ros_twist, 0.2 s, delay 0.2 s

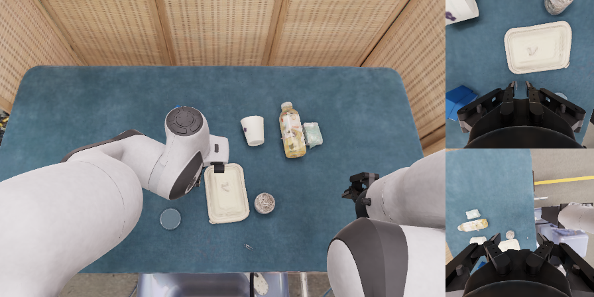R 335 -254 309, 1 0 -100, -100 3 -1, 85. L 480 76 64, 0 1 -100, -100 -8 0, 24. Camera 250 -12 859, 36 2 -93, 8 -100 1

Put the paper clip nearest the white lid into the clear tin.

right_twist: {linear: {x: 0.000, y: 0.000, z: 0.000}, angular: {x: 0.00, y: 0.00, z: 0.00}}
right_gripper: {position: 0.085}
left_twist: {linear: {x: 0.014, y: 0.041, z: -0.030}, angular: {x: 0.00, y: 0.00, z: 0.00}}
left_gripper: {position: 0.024}
